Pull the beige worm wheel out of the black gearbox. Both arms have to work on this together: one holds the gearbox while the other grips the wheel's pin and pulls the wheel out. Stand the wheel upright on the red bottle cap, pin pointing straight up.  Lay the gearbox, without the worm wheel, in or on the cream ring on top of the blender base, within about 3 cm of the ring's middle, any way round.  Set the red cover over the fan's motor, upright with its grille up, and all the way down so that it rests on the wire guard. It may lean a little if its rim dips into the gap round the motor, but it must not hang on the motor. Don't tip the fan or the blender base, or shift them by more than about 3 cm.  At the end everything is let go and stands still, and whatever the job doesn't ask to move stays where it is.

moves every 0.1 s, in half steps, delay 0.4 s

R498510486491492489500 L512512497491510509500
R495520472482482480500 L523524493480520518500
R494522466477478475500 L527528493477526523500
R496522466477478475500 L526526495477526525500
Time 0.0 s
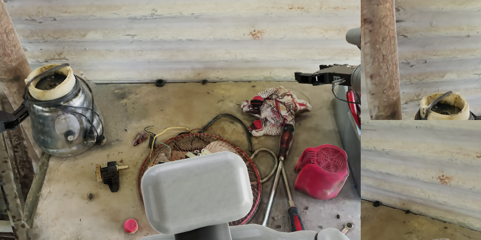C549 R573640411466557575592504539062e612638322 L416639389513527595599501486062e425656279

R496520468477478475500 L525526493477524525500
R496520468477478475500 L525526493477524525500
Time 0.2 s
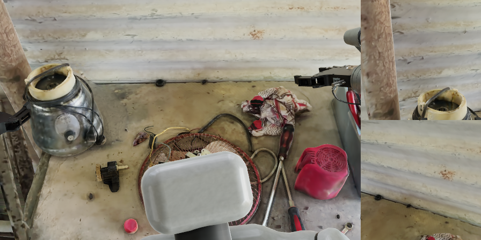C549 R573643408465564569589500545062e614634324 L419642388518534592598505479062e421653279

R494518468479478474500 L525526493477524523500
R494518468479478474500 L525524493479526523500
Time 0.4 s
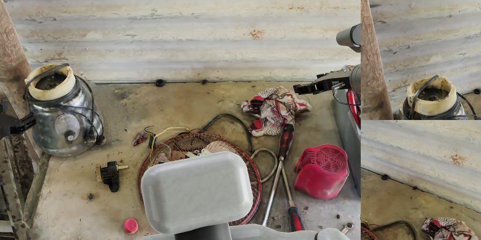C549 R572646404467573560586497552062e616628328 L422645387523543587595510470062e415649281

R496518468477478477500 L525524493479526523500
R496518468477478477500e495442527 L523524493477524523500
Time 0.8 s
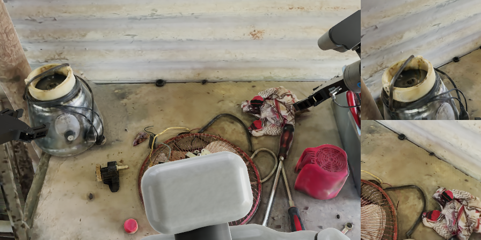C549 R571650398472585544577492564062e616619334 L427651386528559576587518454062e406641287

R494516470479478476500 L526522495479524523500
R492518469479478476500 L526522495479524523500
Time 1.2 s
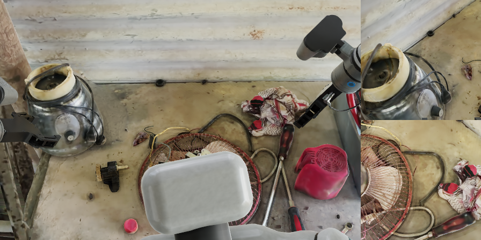C549 R570656390485596522562492578062e613608342 L433658384530577557572521434062e401630299

R493512473479478476500 L526520497479524523500
R491516471479478476500 L526520497479524523500
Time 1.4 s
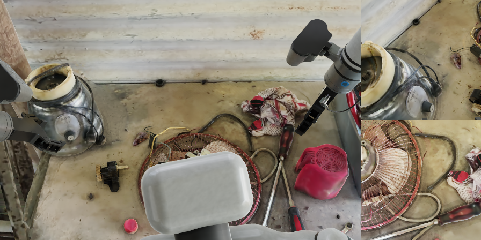C549 R570657387490598516558493581062e611606344 L435660383529582550566521428062e401627304

R492510483486486488500 L526520497479526523500
R496502496496496496500e498470500 L530522496479526523500
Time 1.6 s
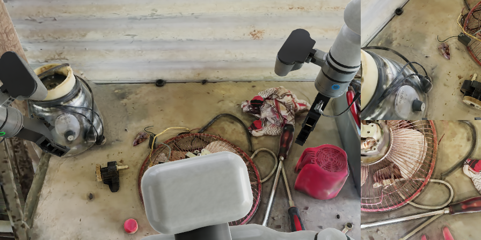C549 R570661383500600505549496587062e606601349 L438664382525589538555519419062e402622312

Re511462491 L522512499487514512500
R500494504 L520510500489514509500
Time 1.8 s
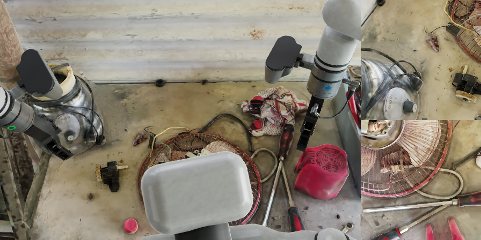C549 R569662379508600497542499591062e602600352 L440666381520594529547516413062e405618318

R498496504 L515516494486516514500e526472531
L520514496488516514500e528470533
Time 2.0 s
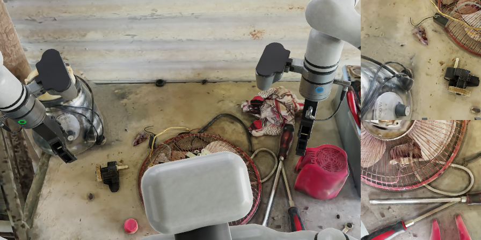C549 R569663379510599495539501592062e600599353 L442668381516596522540514409062e408616323

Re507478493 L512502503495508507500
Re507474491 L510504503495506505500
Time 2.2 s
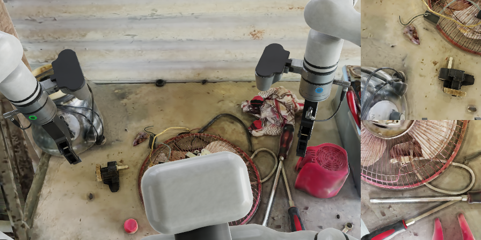C549 R569663379510599495540500592062e601595352 L444670380512598515534510406062e412613328

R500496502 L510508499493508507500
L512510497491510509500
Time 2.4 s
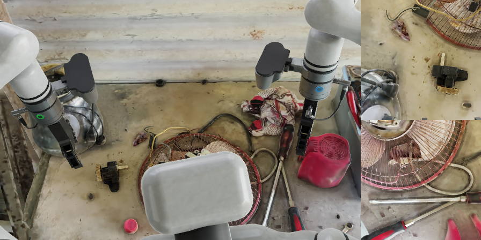C549 R569663379510599495540500592062e601595352 L446672379508599509527507404062e414611331

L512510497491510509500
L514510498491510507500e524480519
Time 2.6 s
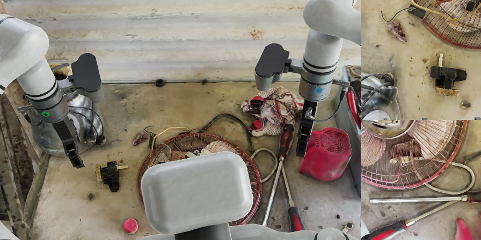C549 R569663379510599495540500592062e601593352 L446672380506600508526506404062e416610333

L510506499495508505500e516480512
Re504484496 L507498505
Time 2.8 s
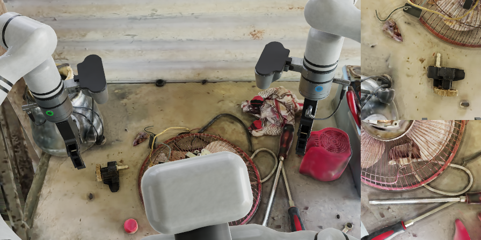C549 R569663379510599495540500592062e601592352 L447673379503600504522503403062e418609335

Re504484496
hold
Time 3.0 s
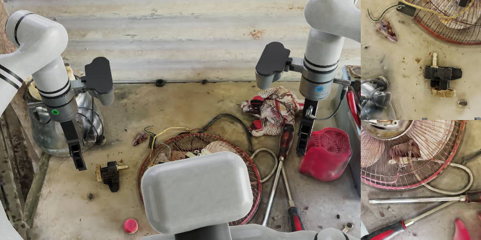C549 R569663379510599495540500591062e602592352 L448675378500600500519500402062e421608336

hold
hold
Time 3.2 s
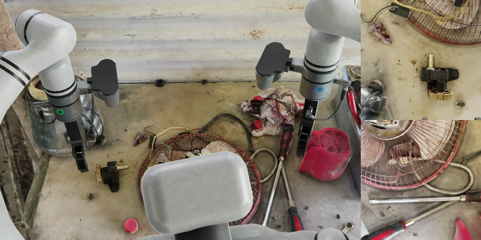C549 R569663379510599495540501592062e602591351 L449675379500600500518500402062e422606337

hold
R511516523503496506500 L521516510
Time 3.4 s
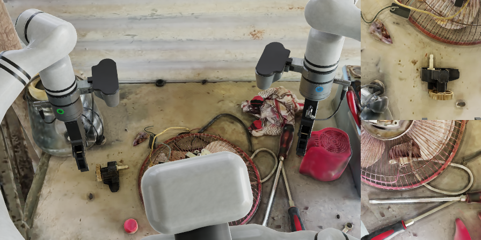C549 R569663379510599495540500592062e602590351 L449675379500600500518500402062e422606337

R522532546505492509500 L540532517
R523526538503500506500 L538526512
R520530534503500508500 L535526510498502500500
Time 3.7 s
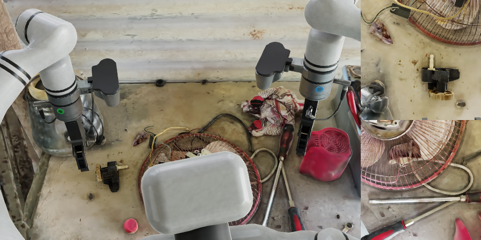C549 R569663379510599495540500592062e602591351 L449675379500600500517500402062e422606337

R522538546503494510500 L536534516
R530542549503496510500 L544538517500504500500
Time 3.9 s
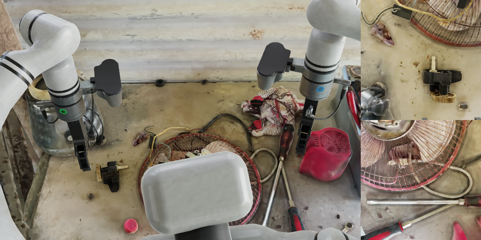C549 R570665382508600497536500593062e603591351 L451677380500600500518500402062e423607338

R517550528 L529538509
R509556507 L514538502
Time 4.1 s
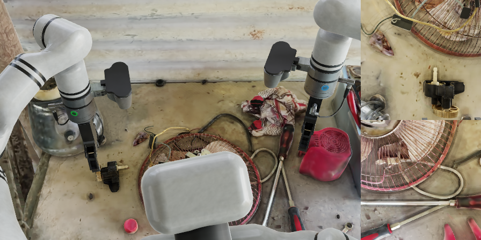C549 R572668387504600499534500594062e604594350 L455680382499600500517500402062e427609340

R504552500 L506536499
R504528500 L504522500
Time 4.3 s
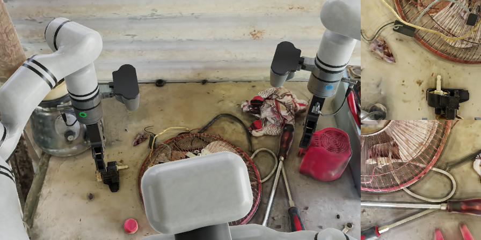C549 R575672392501600500532500595062e605596349 L459684384499600500516500401062e430610341

R508516497 L502522498
R512514497 L500526500
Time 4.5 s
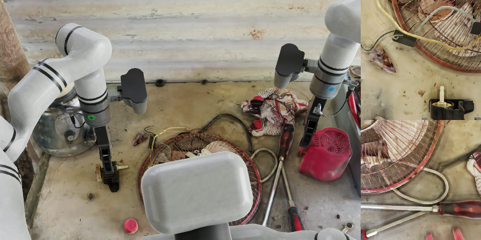C549 R576677393500600500533500594062e606599349 L461687384499600500516500401062e432612341

R511514495 L500526498
R512510497 L502522498
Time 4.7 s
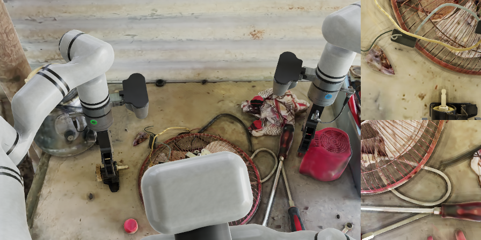C549 R576680393500600500532500595062e606600349 L461689384499600500516500401062e432613341

R510508499 L500516498
R512504497 L500508498
